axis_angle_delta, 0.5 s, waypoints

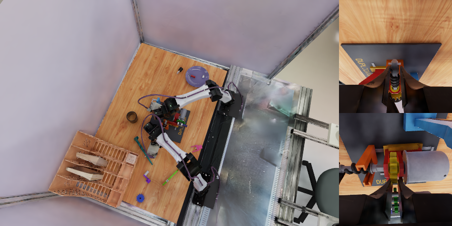R 335 -35 104, 20 -3 -98, 1 -100 4, 12. L 349 84 78, 0 -3 -100, 100 1 0, 16. Camera 214 303 1349, 10 -28 -95, -94 -34 0

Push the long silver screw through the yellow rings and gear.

right position: 0.0 -0.1 0.0; rotation: 0.72 0.67 -0.15 0.5; gripper: 0.0
left position: 0.0 -0.6 0.5; rotation: -0.96 -0.04 -0.26 2.9; gripper: 2.8
